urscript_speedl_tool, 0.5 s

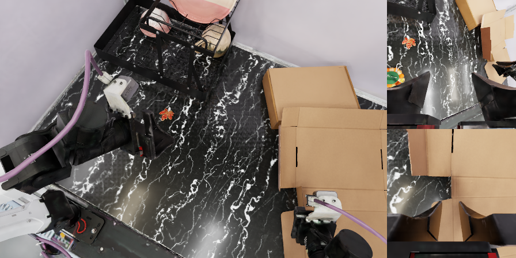R 284 681 23, 13 61 78, 99 -16 -3, 34. L -90 542 195, 66 53 54, 75 -49 -44, 86. Camera 750, -1 94 35, 100 1 0

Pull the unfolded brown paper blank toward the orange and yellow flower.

speedl(in_tool([0.000, 0.000, 0.000, 0.01, 0.01, 0.00]), a=5) # right
rq_move(154) # right
speedl(in_tool([0.000, 0.000, 0.000, 0.00, 0.00, 0.00]), a=5) # left
rq_move(0) # left
